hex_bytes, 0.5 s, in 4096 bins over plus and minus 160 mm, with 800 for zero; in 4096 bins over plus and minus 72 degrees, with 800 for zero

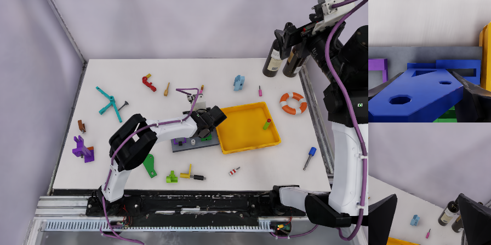R 259 404 496, -33 -8 94, 92 -26 30, 84. L 31 918 499, -11 71 69, 99 -2 17, 56. Camera 970, -2 87 49, 100 3 0

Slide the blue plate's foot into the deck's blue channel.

8008008008008008000007FF89980A80080080055E
